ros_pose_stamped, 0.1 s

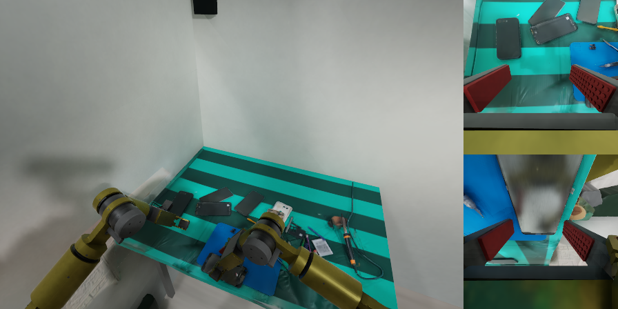R 463 54 22, 20 43 -88, -91 41 -1, 76. L 575 201 109, 50 -23 -84, -41 -91 1, 83. Base. Camera 57 0 776, 81 0 -58, 0 -100 0
right_pose: {position: {x: 0.4633, y: 0.0540, z: 0.0222}, orientation: {x: -0.527, y: 0.814, z: 0.129, w: 0.208}}
right_gripper: {position: 0.0758}
left_pose: {position: {x: 0.5748, y: 0.2009, z: 0.1091}, orientation: {x: 0.938, y: -0.199, z: 0.278, w: 0.063}}
left_gripper: {position: 0.0830}
base: {forward: 0.0000, left: 0.0000, turn_left: 0.000}

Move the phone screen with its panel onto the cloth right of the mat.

right_pose: {position: {x: 0.4601, y: 0.0561, z: 0.0183}, orientation: {x: -0.526, y: 0.814, z: 0.133, w: 0.207}}
right_gripper: {position: 0.0772}
left_pose: {position: {x: 0.5747, y: 0.2010, z: 0.1090}, orientation: {x: 0.938, y: -0.199, z: 0.278, w: 0.063}}
